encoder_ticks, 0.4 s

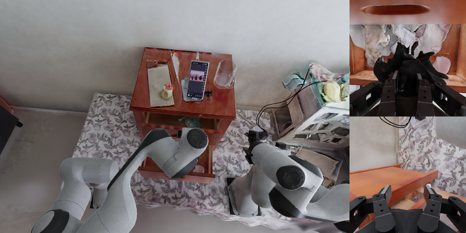R joints 73 -94 12 -161 -24 81 113, 129 -297 341, 62 1 -79, -79 3 -62, 55. L joints 0 -59 -61 -128 -41 89 -85, 73 -16 250, 10 10 -99, -5 -99 -10, 28. Camera -192 24 1133, 48 0 -88, 4 -100 2
2874,979,2187,211,1772,2970,3335,55,2053,1372,1357,597,1587,3059,1078,28

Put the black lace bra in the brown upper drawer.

2935,993,2170,217,1738,2936,3387,55,2006,1367,1463,606,1647,2999,1096,0
